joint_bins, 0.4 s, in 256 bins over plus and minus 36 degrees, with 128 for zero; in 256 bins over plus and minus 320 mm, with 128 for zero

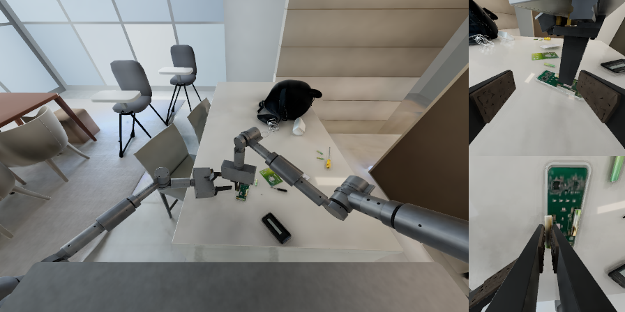R joints 154 -109 -103 -48 24 97 58, 539 -14 45, 1 1 -100, -26 -97 -2, 7. L joints 66 105 -76 -69 -86 44 82, 563 41 67, 26 -92 -28, -96 -27 0, 77. Torso joints 397. Base. Camera 84 1 718, 71 0 -70, 0 -100 0

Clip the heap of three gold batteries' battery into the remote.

123 124 134 128 118 126 124 0 128 128 128 128 128 128 128 255 128 128 128 128
